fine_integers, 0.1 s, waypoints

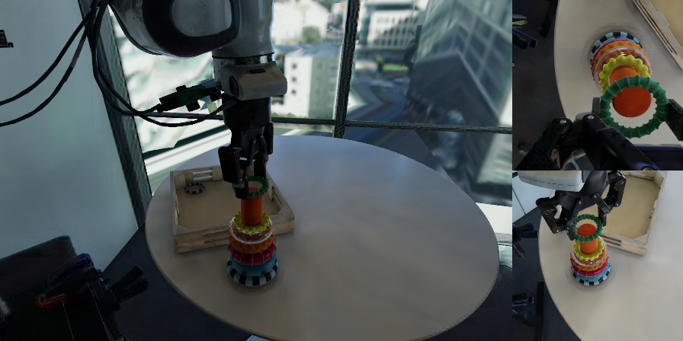R 477 -76 211, 1 -2 -100, 91 43 0, 63. Camera 204 -437 487, 54 69 -48, 78 -63 -1
47670,-7599,21080,16731,26344,-247,6282

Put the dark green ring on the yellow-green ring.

47830,-7582,19668,16890,26259,-309,2252
